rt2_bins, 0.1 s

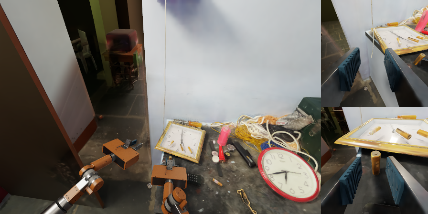R 543 -48 47, 92 -8 -38, -9 -100 -2, 32. L 594 127 127, 76 -56 -34, -59 -80 0, 33. Base. Camera 55 2 774, 80 0 -60, 0 -100 0

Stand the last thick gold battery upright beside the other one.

0 120 121 134 129 130 138 162 128 128 128 128 128 128 161 128 128 128
